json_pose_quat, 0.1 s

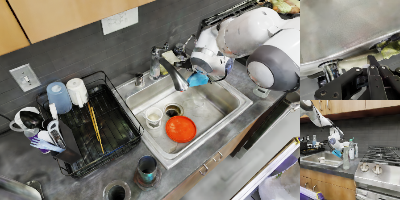R 728 -94 156, 84 5 -54, 15 93 33, 0. Camera 134 514 875, 51 -37 -78, -59 -81 0
{"arm": {"position": [0.728, -0.094, 0.156], "rotation": [0.469, 0.148, 0.864, 0.112], "gripper": 0.000}}

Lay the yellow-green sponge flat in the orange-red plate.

{"arm": {"position": [0.730, -0.094, 0.152], "rotation": [0.466, 0.147, 0.865, 0.110]}}
